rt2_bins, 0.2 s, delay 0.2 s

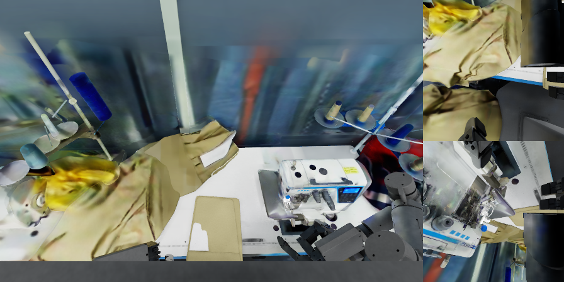R 262 -345 98, 85 26 -46, 15 -96 -25, 115, tips -103 -21 159, -176 -141 145, -155 -165 147, -51 -80 43, -35 -101 41. L 94 233 151, 17 51 -85, 86 -49 -12, 139, tips -106 18 159, -183 167 132, -160 190 133, -47 84 40, -29 104 40. Base. Camera 33 1 853, 65 0 -76, 0 -100 0

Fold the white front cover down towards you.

0 127 128 127 128 128 128 76 127 129 128 128 128 128 128 128 128 128 128 128 128 128 128 128 128 128 128 128 128 46 128 128 128 128 128 128 128 128 128 128 128 128 128 128 128 128 128 128
